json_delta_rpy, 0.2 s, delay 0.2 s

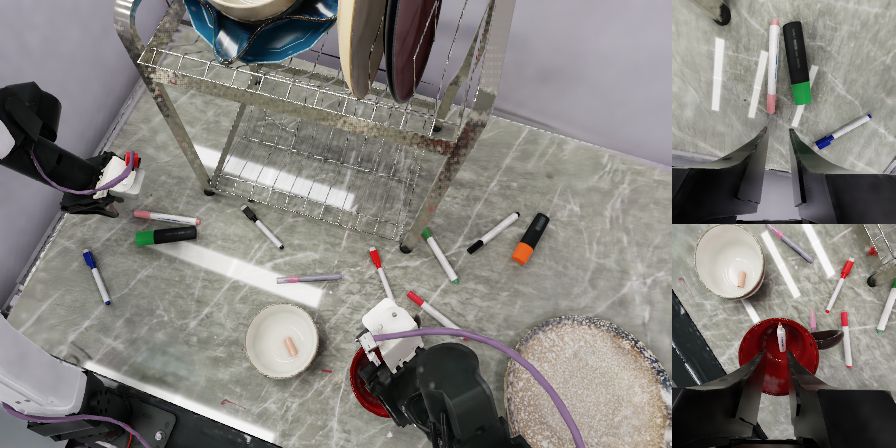R 208 -68 138, 33 61 -72, 87 -49 -2, 28. L 311 435 73, 10 -47 -88, -96 -27 4, 27. Camera 169 -9 760, 32 11 -94, 33 -94 0

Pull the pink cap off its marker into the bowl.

{"left": {"position": {"x": 3.5, "y": 4.0, "z": -3.8}, "rotation": {"roll": 0.0, "pitch": -0.2, "yaw": -1.1}, "grip": 0.31}}
